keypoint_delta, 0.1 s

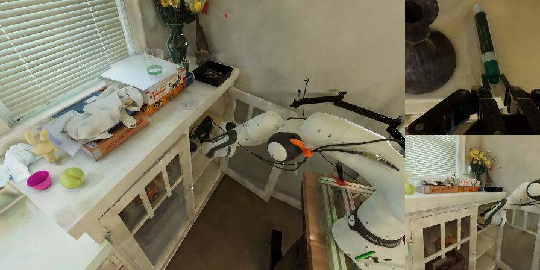R 0 907 909, -42 74 52, 55 -25 80, 18. Camera 932, 0 69 72, 100 0 0

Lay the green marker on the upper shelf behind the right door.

R495503499491502491508497512
